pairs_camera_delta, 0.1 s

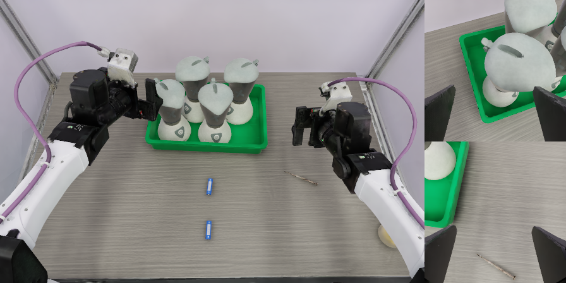R 263 -40 796, -9 -49 86, 99 -8 6, 89. L -174 -118 766, 37 -56 74, 93 28 -25, 89. Camera 850, 1 -50 -86

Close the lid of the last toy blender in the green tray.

R: position x=+1 y=+2 z=+3 rotation rx=-0.5 ry=+0.3 rz=+0.4 grip=+1 | L: position x=-37 y=+36 z=+8 rotation rx=-4.5 ry=-5.6 rz=-4.2 grip=+1
